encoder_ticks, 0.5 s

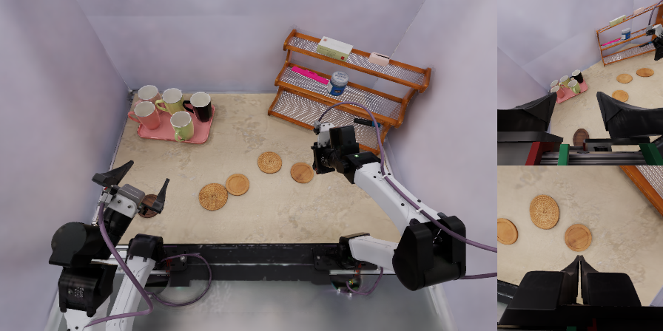R joints 12 71 46 -27 -5 -1, 296 -227 113, 58 21 -79, 27 -96 -5, 0. L joints -8 3 41 -32 15 21, 152 250 334, 91 -40 10, -33 -86 -39, 86. Camera -109 11 851, 48 -1 -88, 0 -100 0
2184,2856,2570,1746,1991,2035,0,1955,2077,2514,1688,2224,2288,86

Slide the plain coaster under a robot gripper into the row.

2211,2934,2527,1840,2042,2046,0,1955,2077,2514,1688,2224,2288,86
